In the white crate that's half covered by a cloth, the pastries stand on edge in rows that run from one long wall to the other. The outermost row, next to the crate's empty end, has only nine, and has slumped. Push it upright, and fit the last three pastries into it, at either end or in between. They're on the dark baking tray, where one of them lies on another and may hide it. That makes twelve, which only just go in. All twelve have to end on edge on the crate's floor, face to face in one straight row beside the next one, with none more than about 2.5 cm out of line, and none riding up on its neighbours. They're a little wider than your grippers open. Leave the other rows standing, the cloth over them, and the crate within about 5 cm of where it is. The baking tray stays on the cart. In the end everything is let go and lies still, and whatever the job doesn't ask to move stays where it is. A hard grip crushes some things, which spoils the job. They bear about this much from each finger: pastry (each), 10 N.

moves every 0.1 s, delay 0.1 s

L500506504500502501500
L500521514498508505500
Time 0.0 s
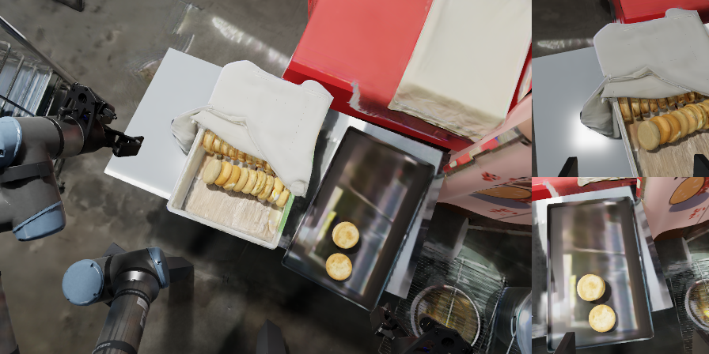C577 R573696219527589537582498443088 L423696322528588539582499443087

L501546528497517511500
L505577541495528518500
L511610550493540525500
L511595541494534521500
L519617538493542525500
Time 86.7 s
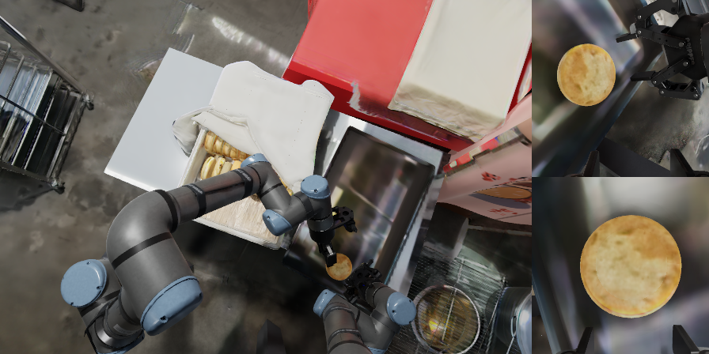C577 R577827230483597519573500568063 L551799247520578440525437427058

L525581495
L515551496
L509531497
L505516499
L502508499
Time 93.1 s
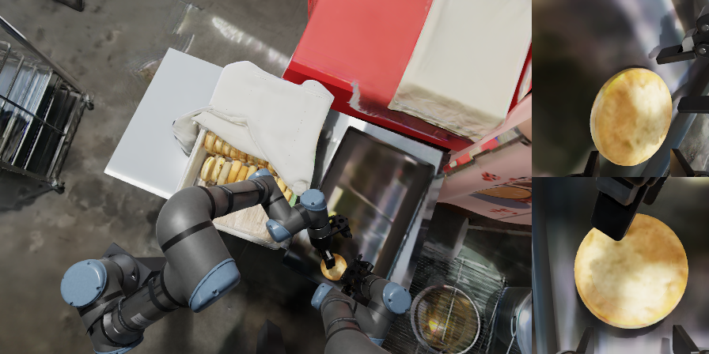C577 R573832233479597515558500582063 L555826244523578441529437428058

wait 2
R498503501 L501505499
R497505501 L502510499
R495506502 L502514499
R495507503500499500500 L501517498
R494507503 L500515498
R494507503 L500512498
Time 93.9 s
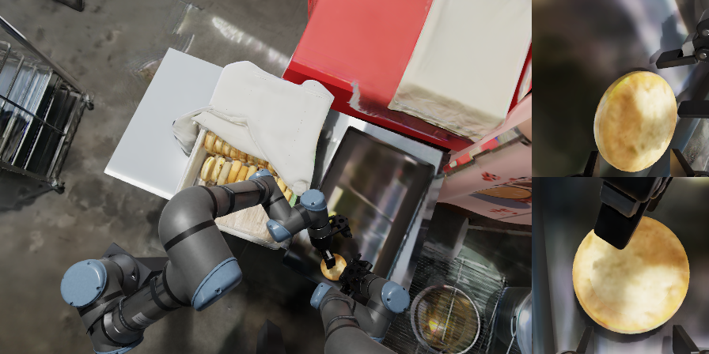C577 R573833234479597515557500582063 L555828245523578441529437428058

R494507503500498500500 L499509499
R494506503 L499508499
R493505503500495500500 L499506499
R492504502500493500500 L500504499
R491502503500489500500 L500503499
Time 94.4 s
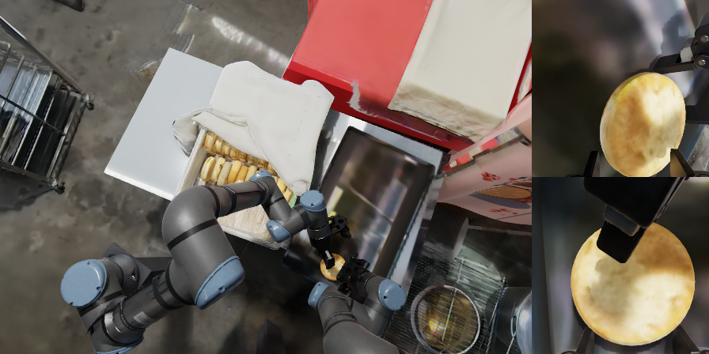C577 R571835235478597514556500583063 L555831244523578441529437428058

R491502503500486500500 L500502499
R491501505500483500500 L500502499
R492500506500481500500
R493500507500480500500
R493499508500479500500
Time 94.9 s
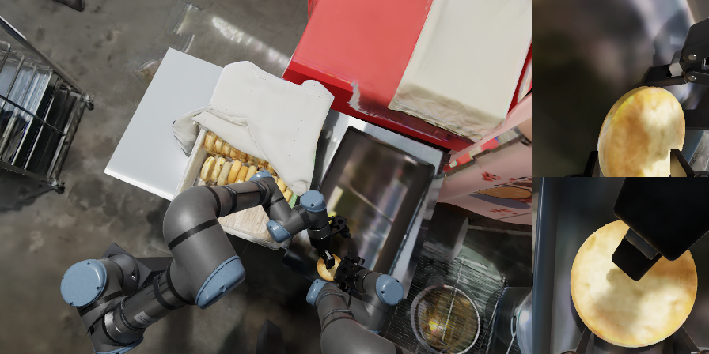C577 R568835236477597511543500590063 L555831244523577441529437428058

R494499509500479500500
R492499509500479501500
R493499509501480500500
R493499510501481500500
R494498508502486508500 L498495499
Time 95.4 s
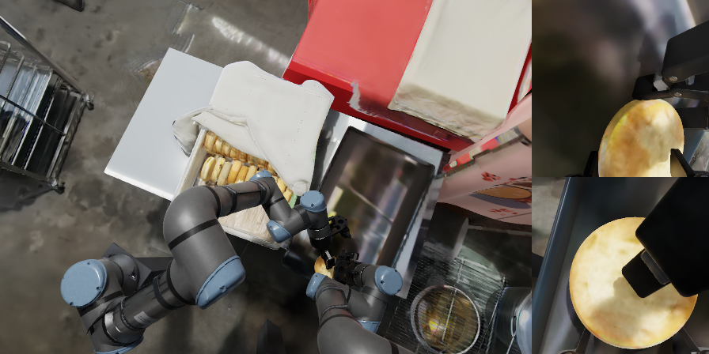C577 R567836238475597505523501597063 L555831244523578441529437428058

R496497505503490516500 L496490498
R497496503504494524500 L494485497
R499496501504497529500 L493480495
R500496501504499523500 L493479491500499500493
R500497501503500516500 L494479488500499500493
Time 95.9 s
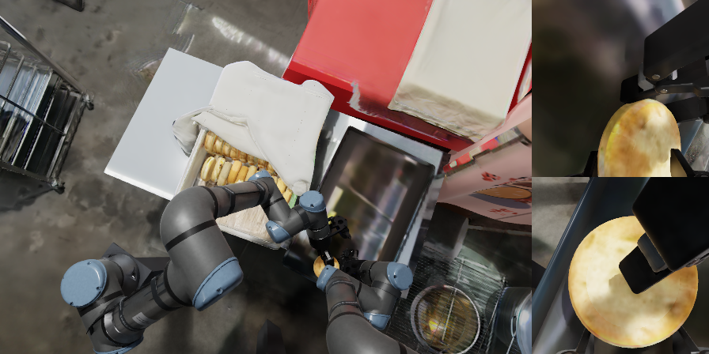C577 R565835239459591504512501599063 L554829244523578441529437428058

R500498501502500509500 L495484489500499500493
R500499501501500505500 L496485487500500500486
L496485485500500500489
L496487487500500500492
L497490490500500500483
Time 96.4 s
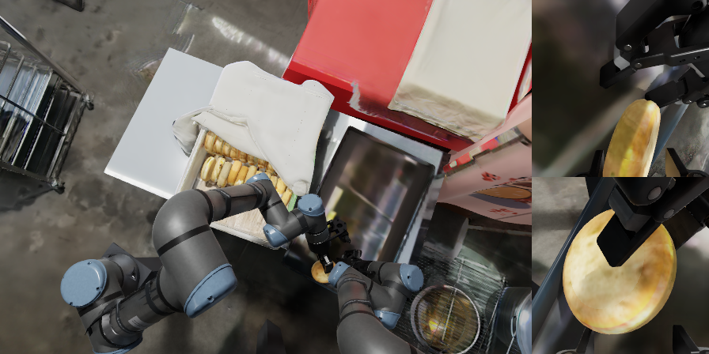C577 R565834239449586506512500599063 L553824240523578441529437428049

L498493494500500500487
L499495497500500500491
L499496498500500499491
L500496499500500499485
L500497500500500500490
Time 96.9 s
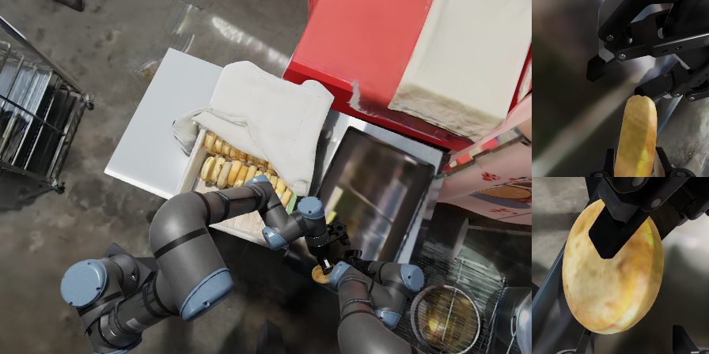C577 R565834239448585506512500599063 L552823238523578441529437428034

R503499496500506500500 L500497500500500500490
R507497493500512501500 L500498500500500500490
R510496489501517502500 L500494501501500500495
R512494488501521503500 L500489501
R513493487502522503500 L499488502508500503500
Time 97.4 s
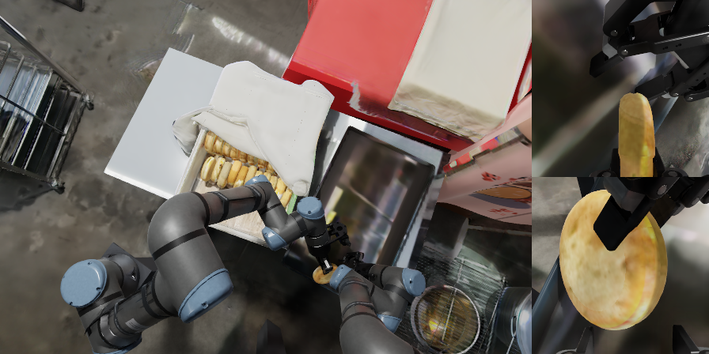C577 R567834238448585510519500598063 L552821238523578441529437428025

R513493487502523503500 L498488503514500506500
R511494490502518503500 L498491503514500506500
R510494490501517502500 L498492504517500507500
R510495491501516502500 L499493505518500507500
R509495491501515502500 L500493505518500507500
